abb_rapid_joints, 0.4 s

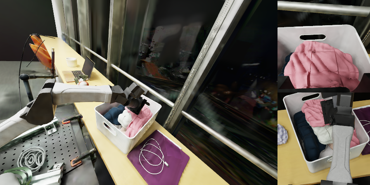R joints -8 143 138 -32 -22 -16, 643 -39 151, 78 27 -56, 32 -95 -1, 43. Camera 300 -398 566, 59 65 -49, 80 -56 21
MoveAbsJ [-8.2,143.3,138.0,-32.3,-22.2,-15.6], vmax, fine, tool0;
g_MoveTo 43.1;

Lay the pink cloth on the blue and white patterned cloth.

MoveAbsJ [-8.7,138.6,136.9,-33.0,-23.7,-14.9], vmax, fine, tool0;
g_MoveTo 0.0;
